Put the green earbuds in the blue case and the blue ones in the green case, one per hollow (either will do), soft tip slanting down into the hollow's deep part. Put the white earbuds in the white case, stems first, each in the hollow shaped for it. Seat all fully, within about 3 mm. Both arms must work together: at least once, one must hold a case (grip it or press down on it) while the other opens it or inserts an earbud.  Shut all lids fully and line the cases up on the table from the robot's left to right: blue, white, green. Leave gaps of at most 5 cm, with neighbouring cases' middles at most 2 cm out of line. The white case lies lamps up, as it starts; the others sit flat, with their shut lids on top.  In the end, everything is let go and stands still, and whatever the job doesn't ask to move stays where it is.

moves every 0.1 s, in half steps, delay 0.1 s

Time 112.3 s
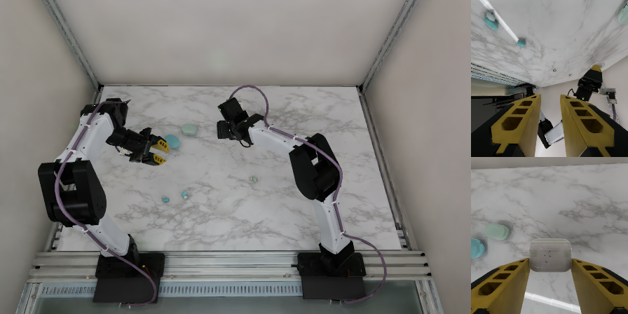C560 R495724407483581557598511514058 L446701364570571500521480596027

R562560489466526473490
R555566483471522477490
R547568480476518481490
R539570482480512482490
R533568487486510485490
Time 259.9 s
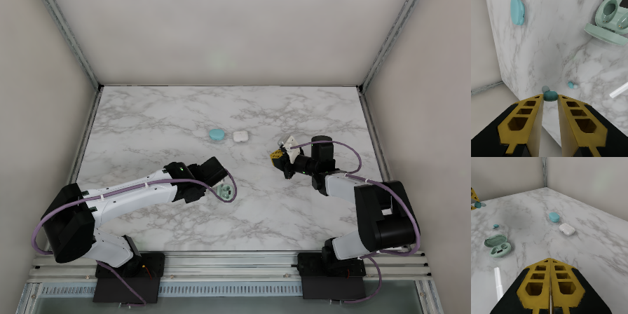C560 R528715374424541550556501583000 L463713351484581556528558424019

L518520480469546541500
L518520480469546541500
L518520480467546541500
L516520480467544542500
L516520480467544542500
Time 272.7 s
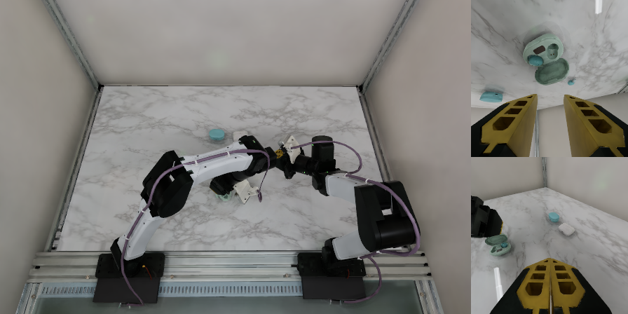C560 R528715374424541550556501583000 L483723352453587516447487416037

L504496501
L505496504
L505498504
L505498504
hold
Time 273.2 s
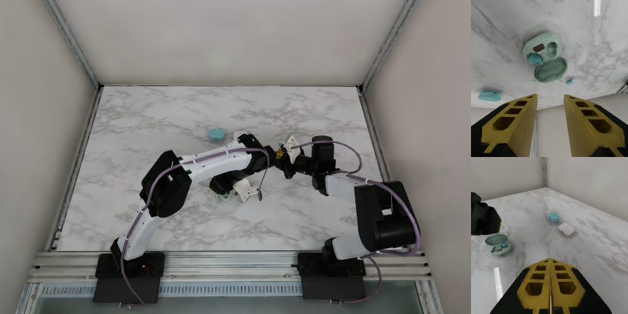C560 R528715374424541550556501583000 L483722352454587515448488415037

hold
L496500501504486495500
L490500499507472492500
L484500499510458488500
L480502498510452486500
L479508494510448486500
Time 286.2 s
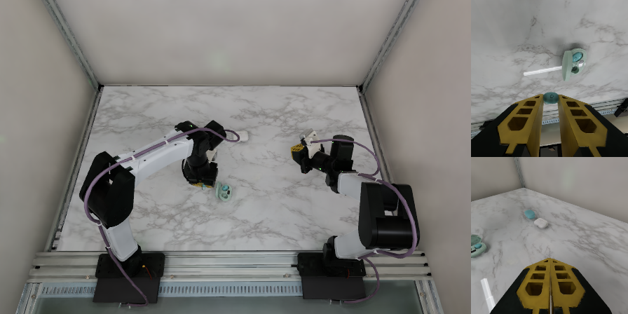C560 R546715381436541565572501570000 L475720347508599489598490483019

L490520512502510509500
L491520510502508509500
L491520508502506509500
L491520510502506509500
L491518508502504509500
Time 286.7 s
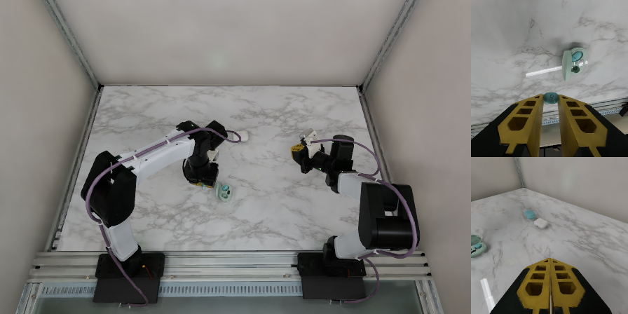C560 R546715381436541565572501570000 L475720348506599489597492479019

L496512507
L499506504
hold
hold
hold
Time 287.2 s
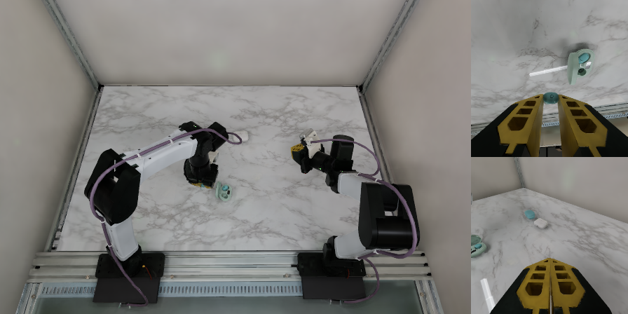C560 R546715381436541565572501570000 L474722348502599489597496477019

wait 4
L512500501502516499500
L522498502504532501500
L530498503504544501500
L532496505505552504500
L524496503505554506500
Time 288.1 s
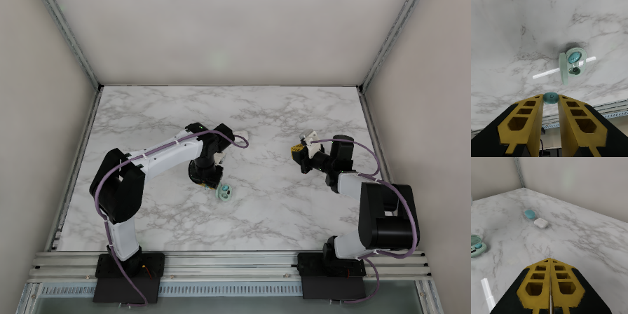C560 R546715381436541565572501570000 L477722348501600491594496466019

L521496500504554507500
L518498497502556509500
L516498496502556509500
L514498496501556511500
L514496496501556511500
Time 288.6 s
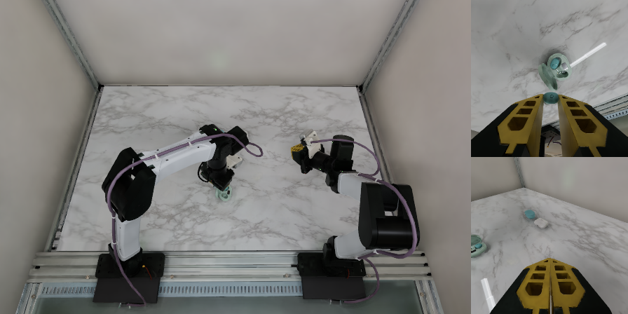C560 R546715381436541565572501570000 L485723349497600496576499435019

L516496496503556511500
L516496494503556511500
L514496496503558511500
L516496496503558511500
L515498498503556511500
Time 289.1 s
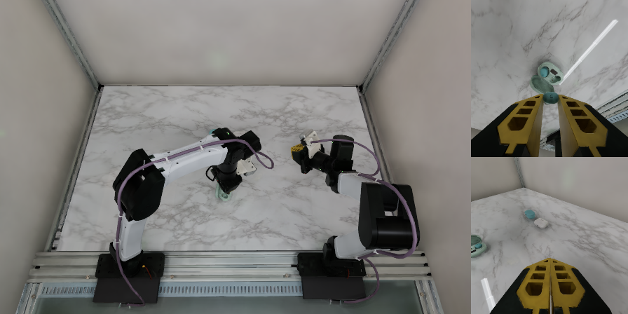C560 R546715381436541565572501570000 L491722349494600502549505413019

L515498498503556511500
L515498498500556513500
L517498499502556513500
L517498499503558511500
L515498498503558511500
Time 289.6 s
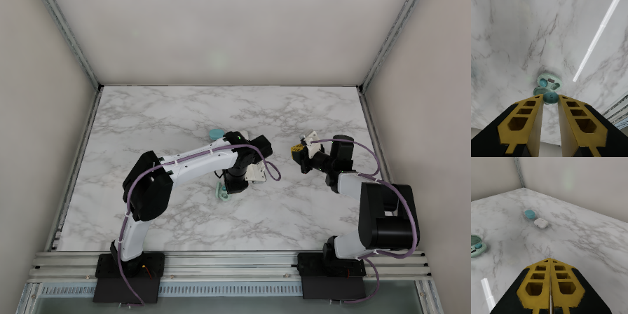C560 R546715381436541565572501570000 L497723349491599508516509402019

L517498499503558511500
L522498504504556509500
L524500503503556511500
L524500503503558511500
L526502503505558512500
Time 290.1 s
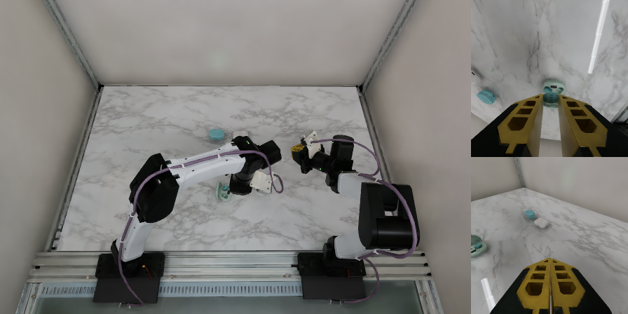C560 R546715381436541565572501570000 L502723348491599513481512402019

L524504503505558512500
L526508503505556512500
L529512506505556512500
L531514507505556512500
L533516509507556512500
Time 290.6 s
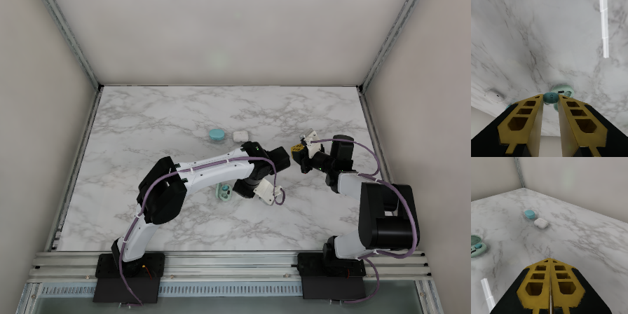C560 R546715381436541565572501570000 L507724348489598519448511415019

L535516508507556512500
L537516509507556512500
L537516509507556512500
L535518510507556512500
L535518510507556512500
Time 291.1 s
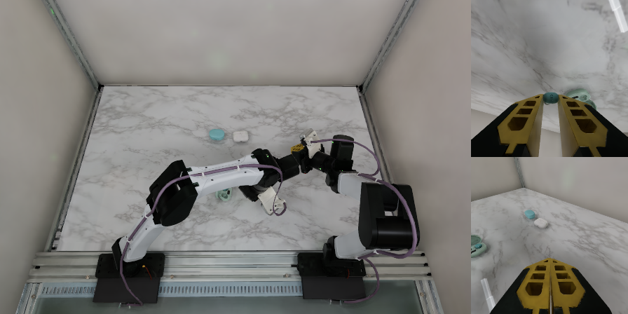C560 R546715381436541565572501570000 L513728348489596525422507438019

L535518510507556512500
L533516509507552510500
L531514509507548510500
L527512508506540508500
L524512509506534508500
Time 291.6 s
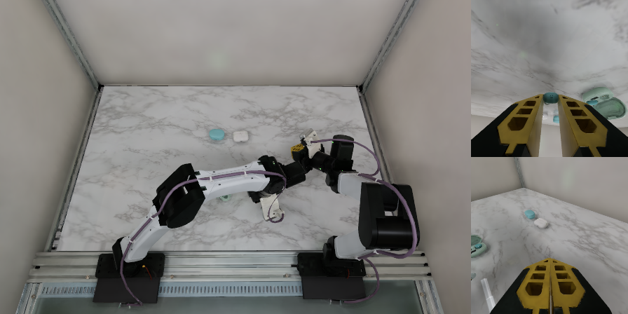C560 R546715381436541565572501570000 L519731348491595530406503465019

L518520509505526506500
L514526508503520503500
L510532507503512503500
L503540505501508502500
L496546501501504504500
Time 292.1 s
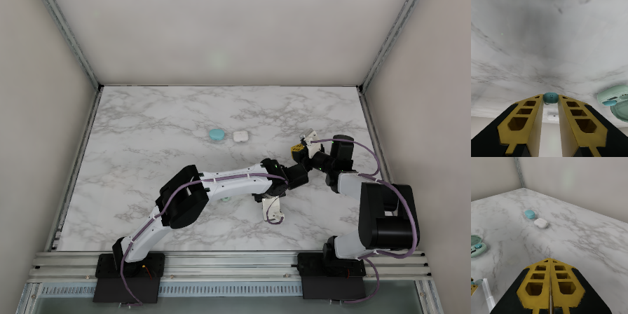C560 R546715381436541565572501570000 L522733349495594533403502478019

L492548500
L492536500
L494526500
L492520500
L492518500
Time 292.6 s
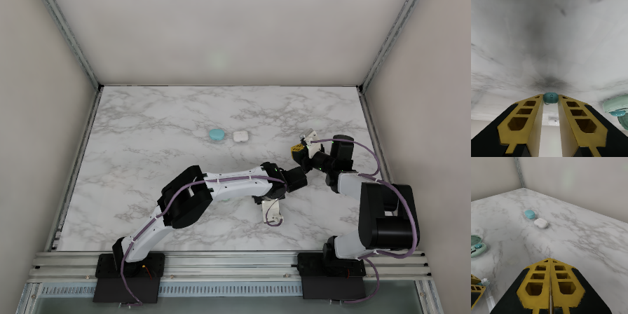C560 R546715381436541565572501570000 L523738349495594534402502479019

L490518499500502506514
L488518499500502506512
L490516499498500506507
L492512498
L496504499
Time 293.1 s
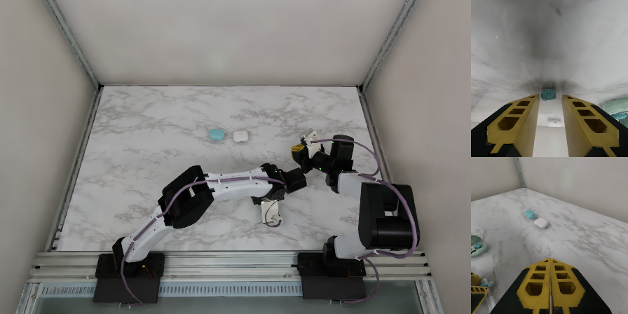C560 R546715381436541565572501570000 L522740349494594534402501480031

hold
L499484498
L499476496
L500468494
L500468494
L502462494
L504456495
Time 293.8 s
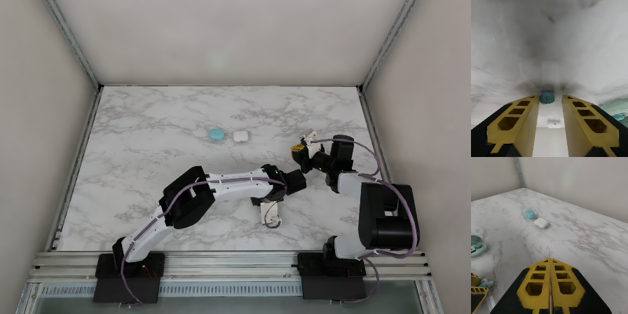C560 R546715381436541565572501570000 L521740348492594533402499480031

L506450495
L504448495
L504446495
L503450497
L502452499502498494500
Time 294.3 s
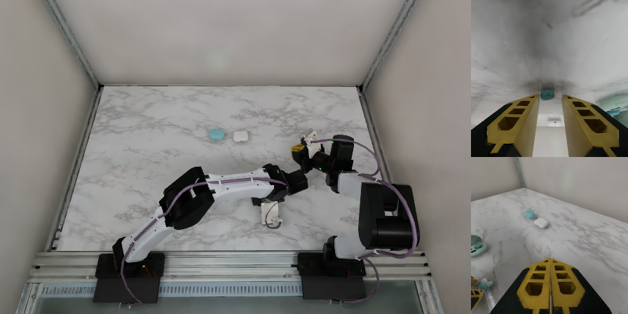C560 R546715381436541565572501570000 L522738347491594533402498481031

L504454501502498494500
L504456501502496494500
L504454501502496494500
L506454502502496492500
L504460501502498492500
L502468501502498494500
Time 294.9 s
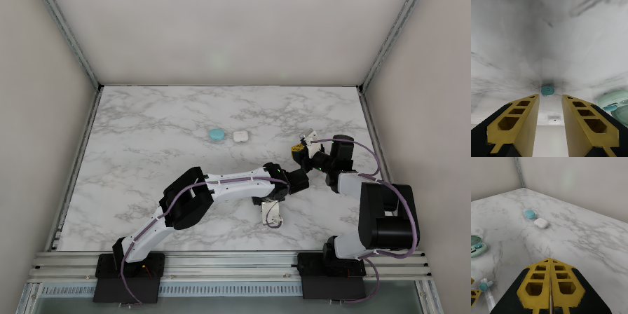C560 R546715381436541565572501570000 L522736347491594533402498481031

L502474501
L502486501
hold
hold
hold
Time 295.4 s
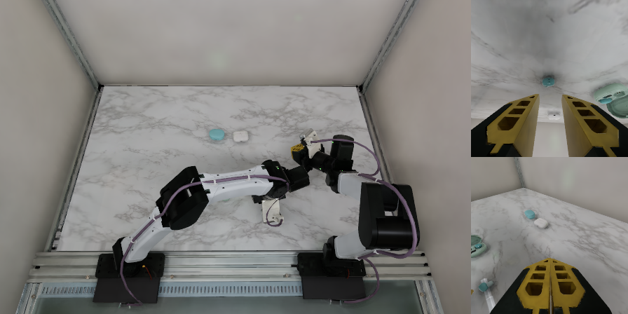C560 R546715381436541565572501570000 L522732347493594533402500480031

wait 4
R490510483498504499539 L482492489
R481518463497510497539 L462482479
R473532442493516496523 L439474466
R464542431489520495500 L433468460
R470542439492524493500 L440472464
R477540441492528493500 L440478464
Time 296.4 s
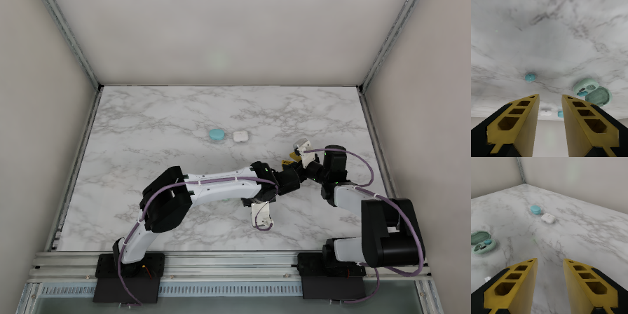C560 R540718372439545565573502568038 L512726342492594533402499480031

R482540441492532491500 L439482466
R485538446493532494500 L439486466
R487540446493536494500 L442484469
R491546443492538493500 L444486469
R497540453493536494500 L452494473
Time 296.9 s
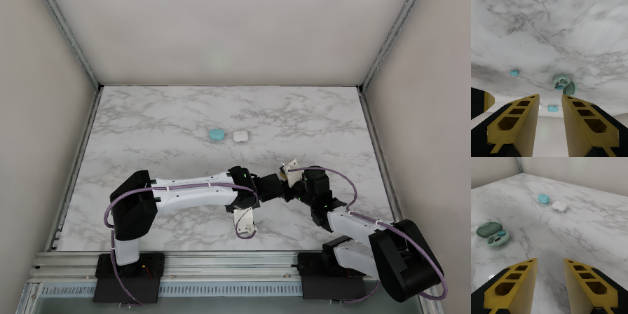C560 R531724358446551567579502562038 L500719335494594533402501480031

R507534462493538494500 L455498476
R515536469494538492500 L458504479
R516538467492534491500 L458506481500498508500
R524538476494530492500 L465510486500500508500
R528536481494528492500 L468510489500500508500
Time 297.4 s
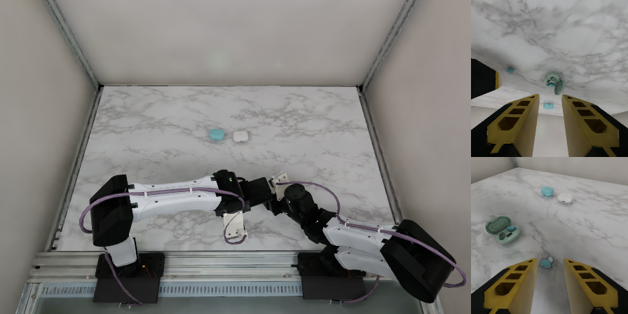C560 R525727349454553571584502554038 L494715331497594534402504480031

R526536481495524490500 L470514489500500508500
R523538478495520490500 L471514492500500508500
R523538478495518490500 L474514490500500508500
R526538483495518490500 L475514493500500508500
R526538483495516488500 L479514494500498508500
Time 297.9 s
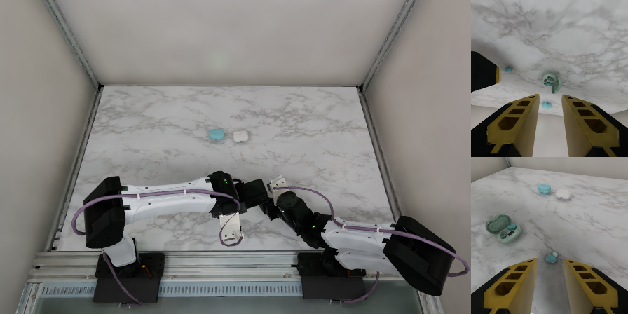C560 R524728346458554573588503548038 L492714330497594534402504480031

R524538482495516488500 L481516494500498508500
R524536482495514488500 L482516497500500508500
R524530488497514489500 L482516497498500508500
R526526495499512489500 L482516497498500508500
R526524497499510489500 L486514498498500508500
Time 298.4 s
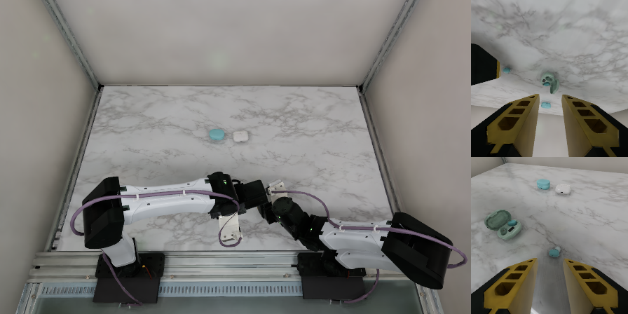C560 R523730343461556573589504545038 L491714329496594534402503480031

R524522497499508489500 L490510499
R524522497499508489500 L494506500
R522520496498506491500 L496506501
R518518495498504491500 L498504501
R512512495
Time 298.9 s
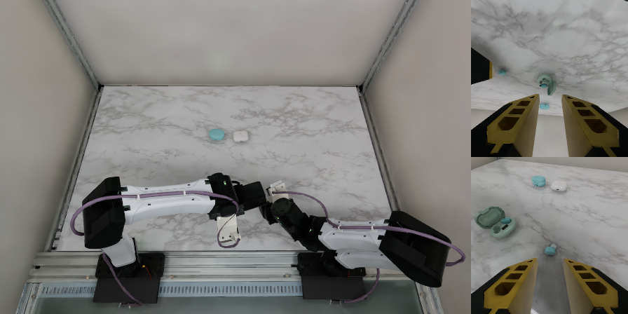C560 R526732343465557574591501542038 L489715329494594534402501480031

R505506497
hold
hold
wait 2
R491512508499504502500
R485524516500508500500
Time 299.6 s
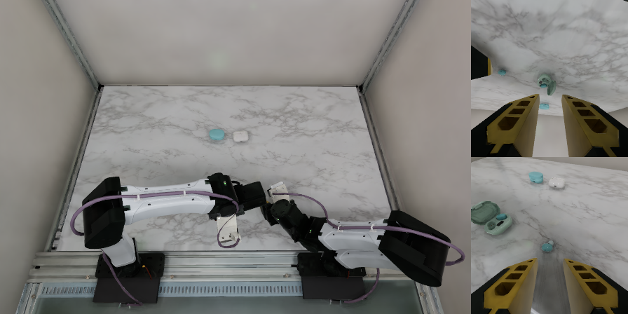C560 R527733343467559574591499541038 L489715329494594533402501480031

R476520524503510505500
R468500532507510512500
R500500500500500500500
R500500500
R507500492
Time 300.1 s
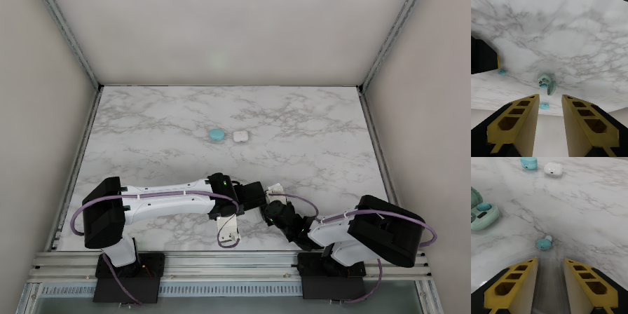C560 R527740344473562574593496537038 L489715329494594533402501480031

R504504495
R501502496
R501502496
R501502496
R494496498499498502500
R489490501501500504500
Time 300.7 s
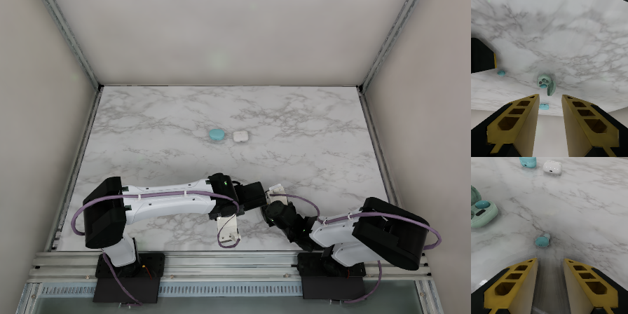C560 R528740343474563574593495537038 L489716329493594533402500480031

R482484503504500507500
R477478506505500510500
R474476509505502512500
R476472512507504512500
R476472512507504512500
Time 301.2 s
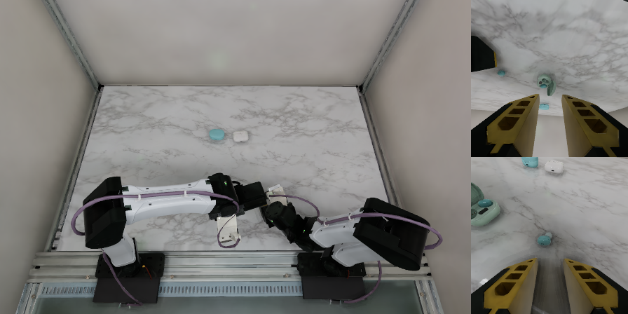C560 R528740343473563573592495538038 L489716329493594533402500480031

R477472514507504512500
R478472517507504512500
R478472517507504512500
R478472517507504512500
R478472517507504512500
R481474515507504510500
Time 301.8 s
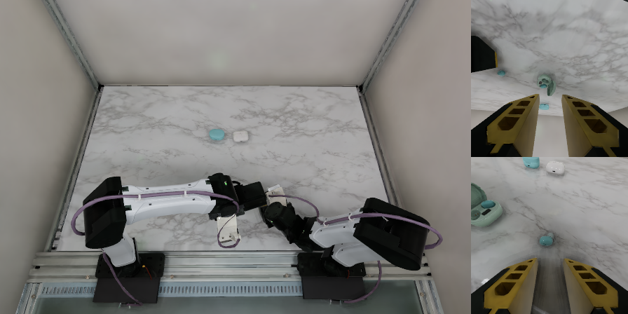C560 R527739342472562573592496538038 L489716329493594533402500480031

R488480511506504508500
R491486508505502506500
R494490505
R493492504
R493492502
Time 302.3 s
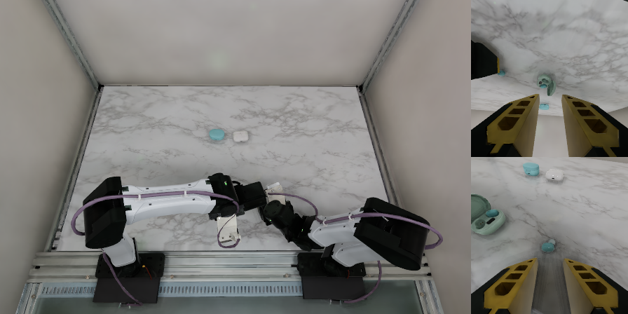C560 R525737344472560575593498537038 L489716329493594533402500480031

R496494501
hold
hold
hold
hold
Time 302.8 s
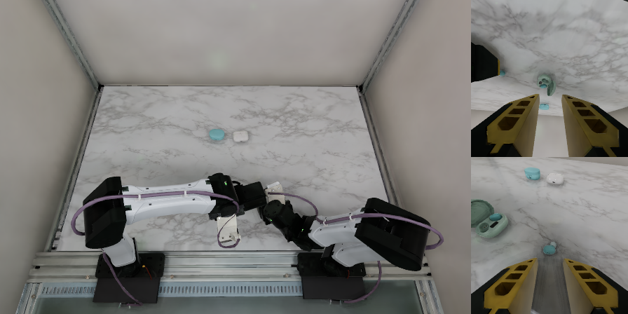C560 R525736344471559575593499537038 L489716329493594533402500480031

hold
R499504502
R498506506500502500500
R498510508
R497514510
R499514510499504498500
R498512514
R500512515
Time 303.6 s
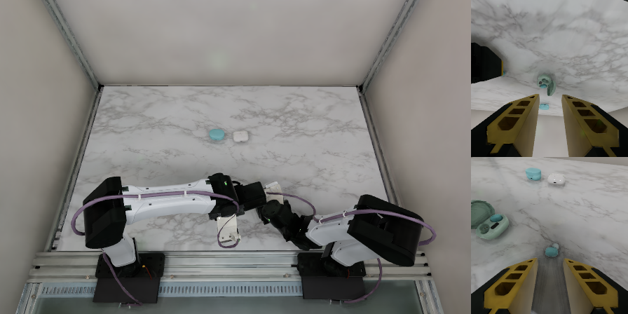C560 R523737345470558576593499537039 L489716329493594533402500480031

R502514515
R504516514499504498500
R502516515
R502516513499502498495
R502514513499502498495
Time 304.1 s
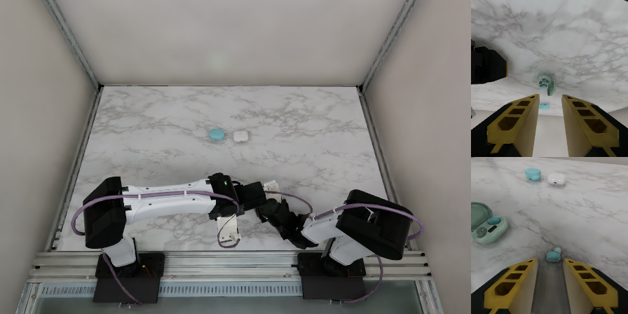C560 R522738347471558576593500536038 L489716329494594533402500480031

R504514514499502498494
R502514513499500498494
R504514509497500497495
R505514506
R504514501497498495500
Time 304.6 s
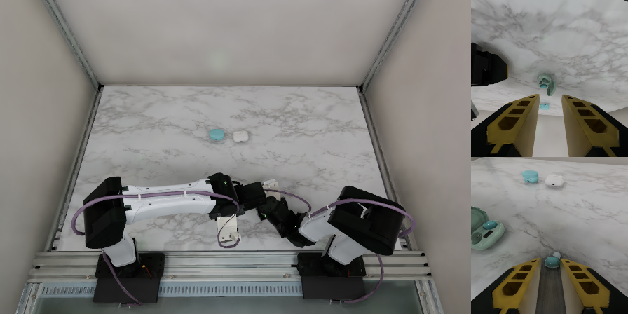C560 R522738349472557577594501534029 L489716329494594533402500480031

R506516502495498494500
R506516500495498494500
R506516500496498493500
R505514497495496494500
R502510499497496495500
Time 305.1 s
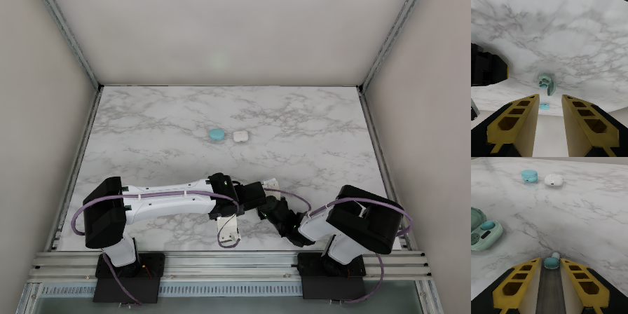C560 R522739349472557577594500533029 L489716329494594533402500480031

R501506498499498498495
R501504498499498498495
R501502498500500500494
R501500498500500500494
R501500498500500500494
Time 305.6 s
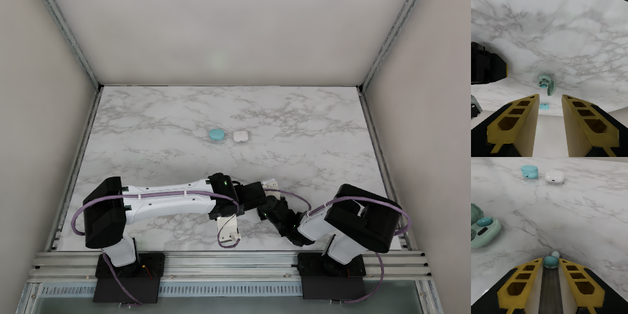C560 R522740349472558576594499535023 L489716329494594533402500480031

R501500498500500500494
R501500498500500500494
R500500500500500500495
R502500501500500500495
R502494499500500500507
R501486496
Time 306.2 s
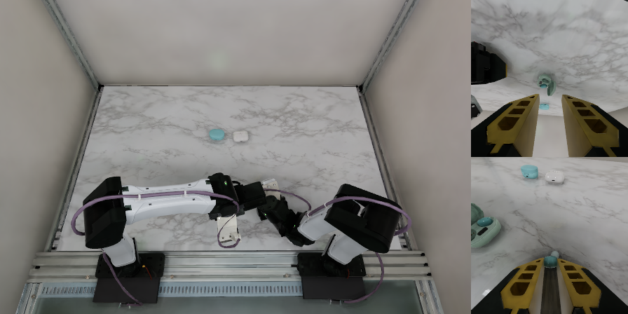C560 R522740349472558576594499535019 L489716329494594533402500480031

R501468496
R503452497
R505464497
R508488494496500493500
R515514492493500488500
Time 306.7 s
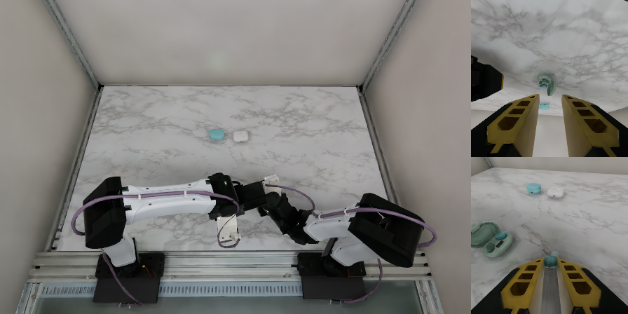C560 R521731350470555578594503534019 L489716329494594533402500480031

R513516491493500490500
R508510494496500493500
R506506495497500495500
R505502497
hold
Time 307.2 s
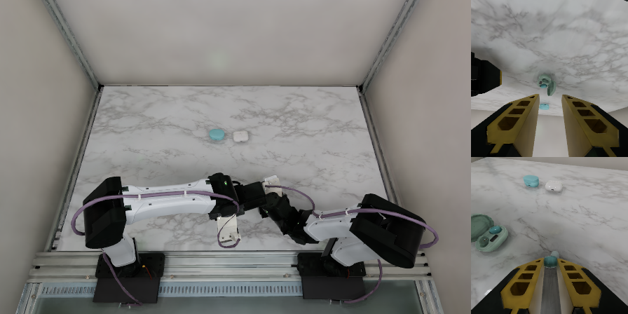C560 R522734349472558576594500534019 L489716329494594533402500480031

hold
R498494501
R498494501
R498496501
R498496501
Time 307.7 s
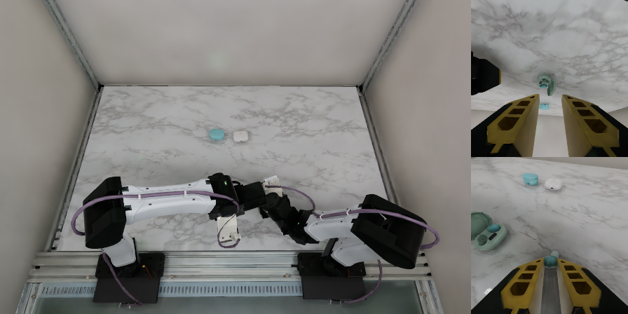C560 R523734349473559576594499534019 L489716329494594533402500480031

R498498501
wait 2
R491496502493502504500 L479500488
R485496500484504506500 L457500475
R478498498470506510500 L431500463
R479506492457508512500 L417496455
R481516486448510514500 L427490456
R485522481442510512500 L434494462
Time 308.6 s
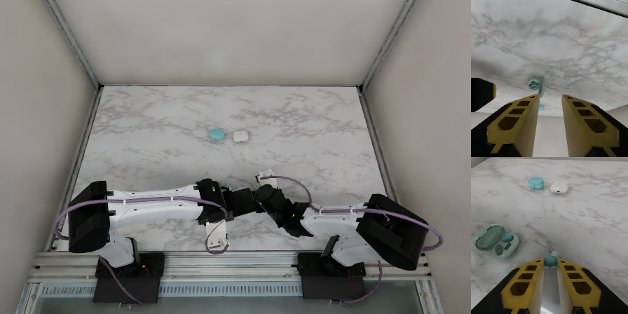C560 R517729351469564571594508533019 L480716324493594533402499481031

R486526477438510511500 L448500470
R484530475436510511500 L455504476
R486538471435510510500 L468502482
R487540467433510510500 L476502489
R485536466433510510500 L482502491
